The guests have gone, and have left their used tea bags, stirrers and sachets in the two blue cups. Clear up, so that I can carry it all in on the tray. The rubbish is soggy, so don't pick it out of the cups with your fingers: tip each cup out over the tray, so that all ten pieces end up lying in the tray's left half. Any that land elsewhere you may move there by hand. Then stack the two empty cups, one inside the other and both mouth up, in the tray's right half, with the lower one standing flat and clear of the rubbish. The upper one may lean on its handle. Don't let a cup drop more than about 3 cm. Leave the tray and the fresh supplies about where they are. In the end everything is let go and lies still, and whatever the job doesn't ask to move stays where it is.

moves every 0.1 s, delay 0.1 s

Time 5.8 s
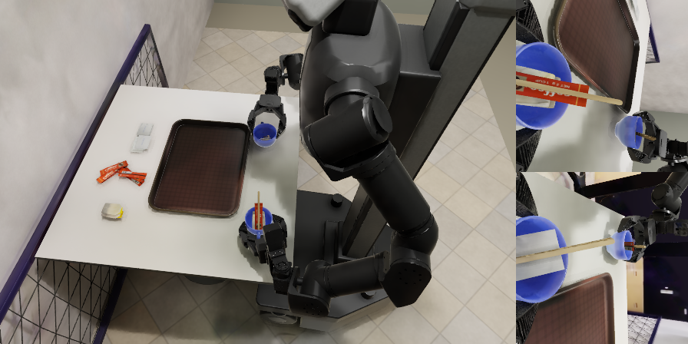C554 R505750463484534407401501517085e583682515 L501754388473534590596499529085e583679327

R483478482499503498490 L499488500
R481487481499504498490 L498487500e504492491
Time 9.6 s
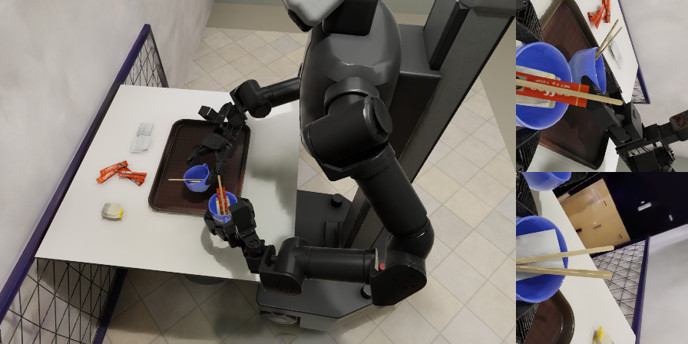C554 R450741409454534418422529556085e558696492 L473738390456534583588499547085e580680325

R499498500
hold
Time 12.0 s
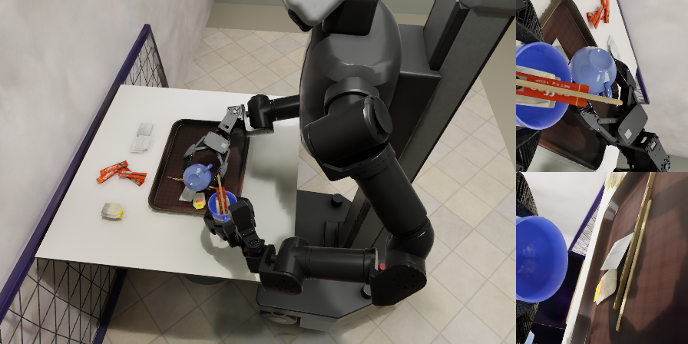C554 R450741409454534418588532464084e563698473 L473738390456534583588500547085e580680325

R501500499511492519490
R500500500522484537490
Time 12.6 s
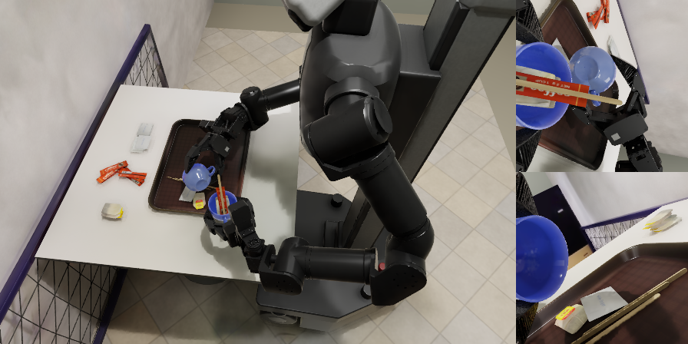C554 R449741409453534419548587508084e554696490 L473738390456534583588500547085e580680325

R500497498525481543490
R500497498525481543490
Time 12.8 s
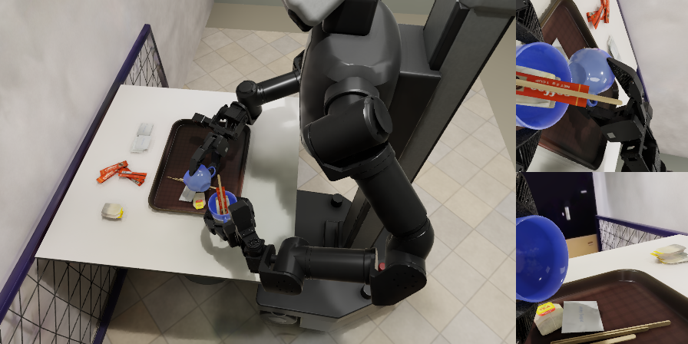C554 R449742409453534419515594531084e551694497 L473738390456534583588500547085e580680325

R501498498526481542490 L496501508502498496490
R502497497525481543490 L493502516504496493490
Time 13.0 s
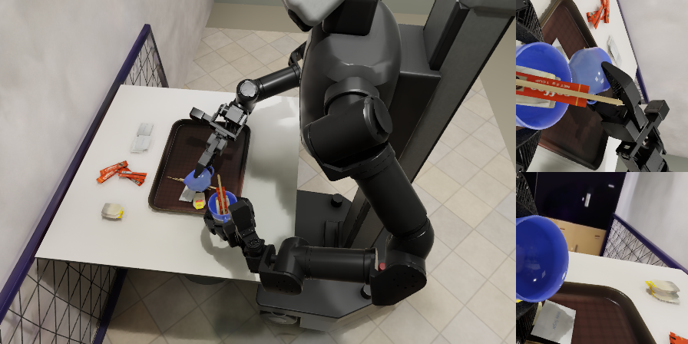C554 R449742409453535419480586548084e549692501 L473738391456534583588498548085e580680325

R503499511517487529490 L489500525506496490490
R505503525509493514490 L487501529507495487490
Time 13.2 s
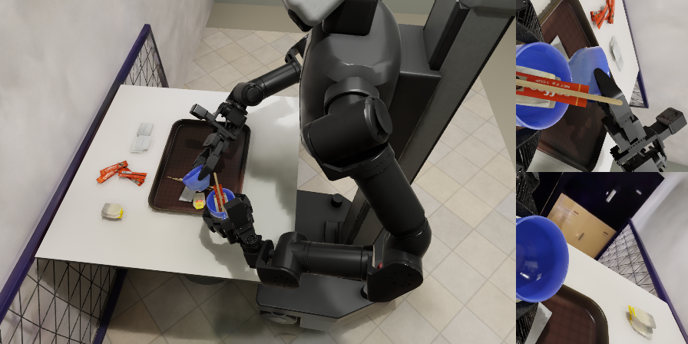C554 R449741410453534418451567556084e549690505 L471739394455535583586490550085e579682327

R500504537507495512490e509493515 L486498529507495489490
R500504537507495512490e510494513 L488498528507496490490e485510507
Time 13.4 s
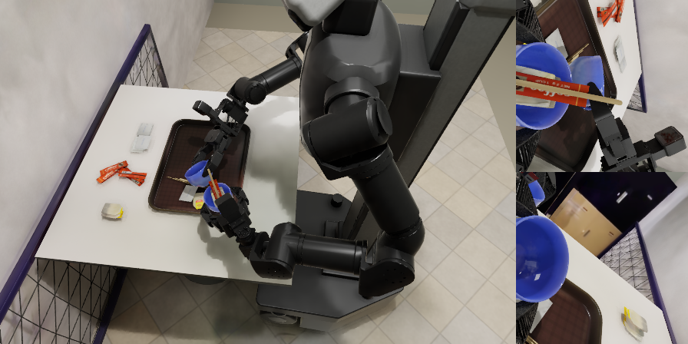C554 R450742416454534418442559557084e550688509 L468739400455535582582480553085e576685330

R500504529505498508490 L491499520505497492490e486507501
R500504530505497509490 L492501520504498492490
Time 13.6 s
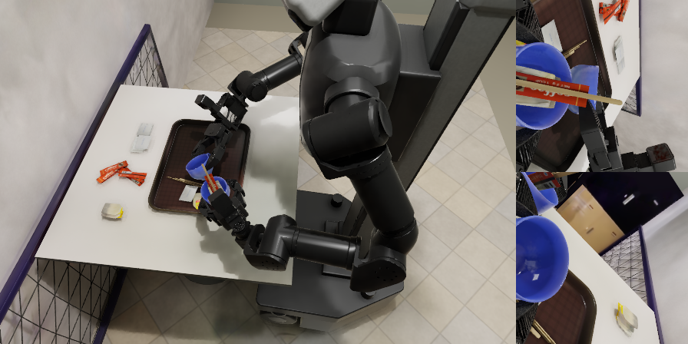C554 R450743424454534418435550557084e552687512 L465739406455534583578470555085e573687332

R501503533506496511490 L490502522505496490490
R501506531506497508490 L491499520505497492490
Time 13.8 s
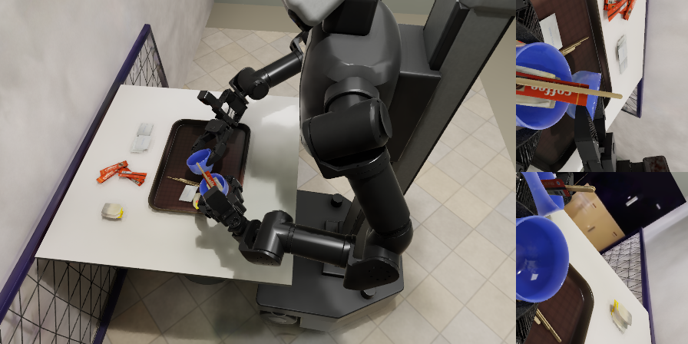C554 R450743428454533418430544557084e553686514 L464740409455534583575464556085e571689333

R501505529506497508490 L491499520505497492490e486507506
R500504533507496511490 L489501522505496490490e483508506
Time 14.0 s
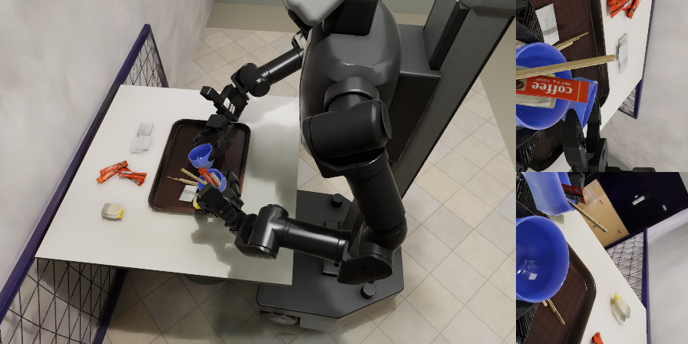C554 R450744434454534418427538556084e553684517 L462740413455534583571457556085e569691336

R501505530506497509490 L492502519504498492490
R501506530505497508490 L491501520505497492490
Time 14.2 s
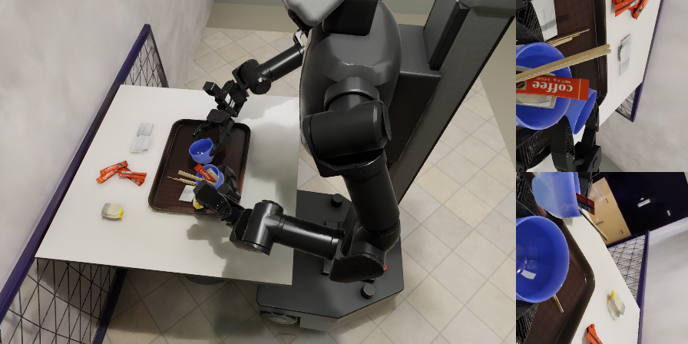C554 R450744441454534418422529556084e554683518 L460740417455534583566450556085e565692337

R501504533506496511490 L490503523506495490490
R499505531506498509490e504500501 L491501520505496492490e484505505
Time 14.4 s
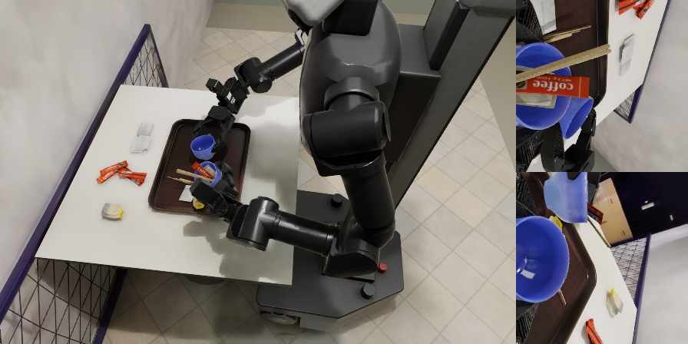C554 R451745448454534418418519554084e555682520 L458741423455534583559442556085e562694341

R500506530506497508490e502501499 L495500509510493482490e488504504
R500505532506496510490 L499502500514489471490
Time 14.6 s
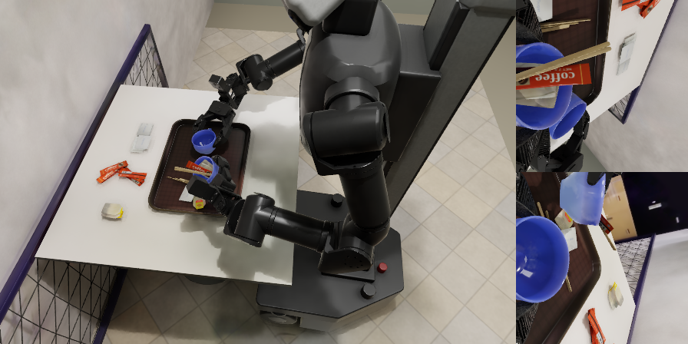C554 R451746453455534418415512552084e555682520 L457741426456533583549431554085e560695344

R499506530505498508490 L497501497512489476490
R498511520503499506490 L495498496514488473490e495505522
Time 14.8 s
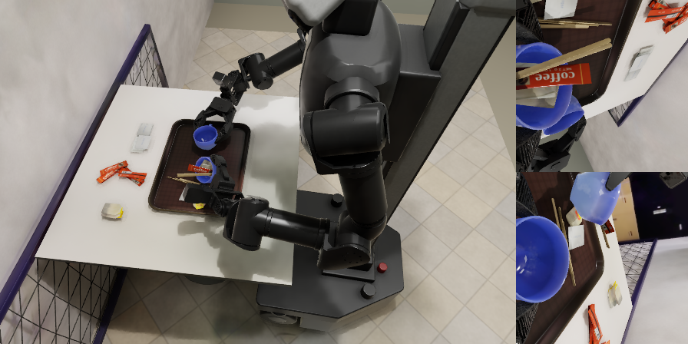C554 R451748460454534418414505550084e554682519 L457741426456534583531419549084e559696348

R499517514503498505490 L497501496519484463490e492505529
R499518508 L495501495520482461490
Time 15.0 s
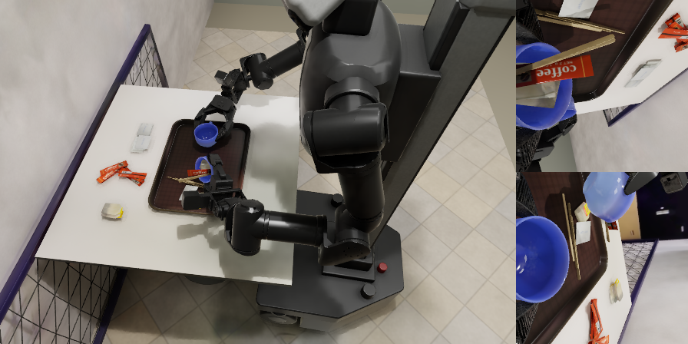C554 R451750462454534418413501549084e553683518 L457740426456534583510410542084e559697352

R498513503 L496502496521482460490
R498506499500501500514 L499504497522483458490
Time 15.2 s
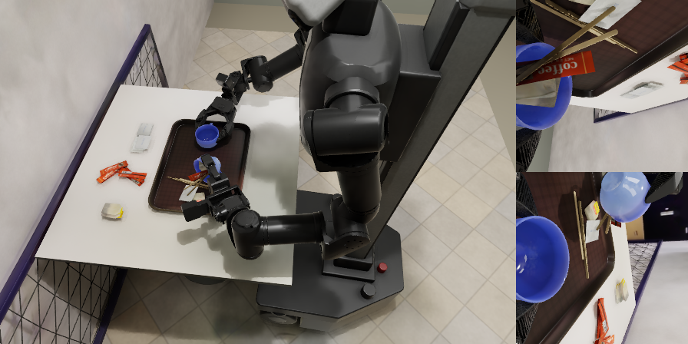C554 R451754464454535418413500549084e551684516 L456739426454533582473407523084e558698356

R499501499500500500509 L502507498522483456490
R499499500500500501507 L506507501522483456490e516497495
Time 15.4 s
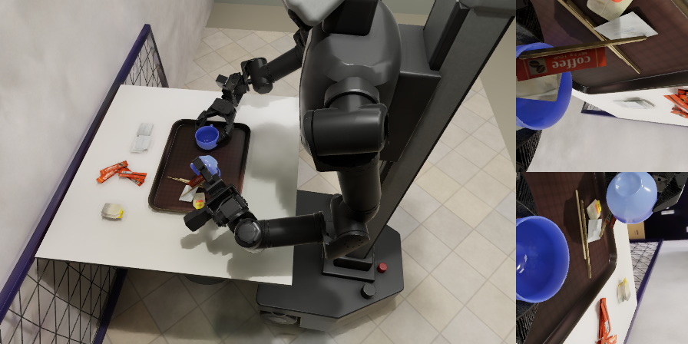C554 R451754463454535418413500549086e550685515 L455739425454533582450413507084e559698357

L507506504521485458490e517496495
R503495506 L508504504520486460490
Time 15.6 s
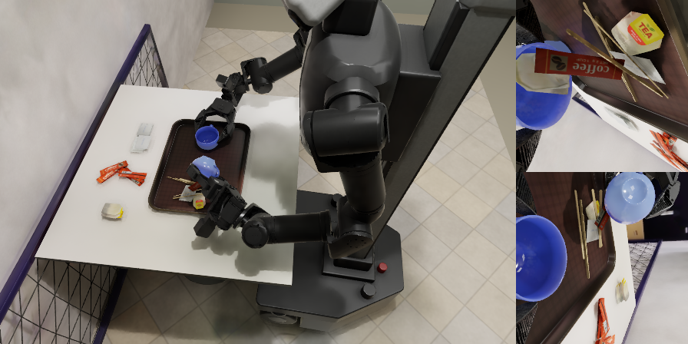C554 R451754463454534418413500549091e550684516 L455740424454534582426435485084e562697357

R506488512 L505501503520485461490
R510481519 L504499503512492478490e506498490
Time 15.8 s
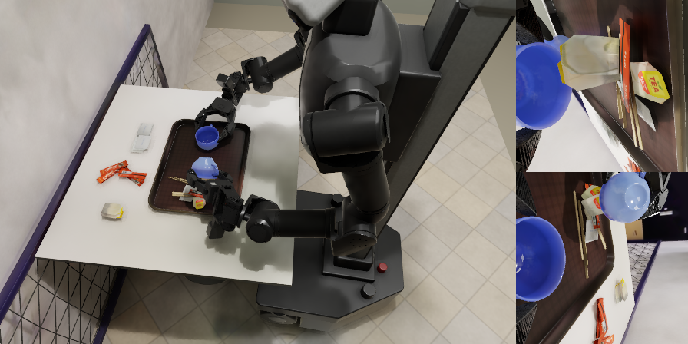C554 R452752464454534418413500549092e552684517 L455741424454535582413464467084e564696356

R513476521 L503498503503499496490e499499481
R511480518 L502502500
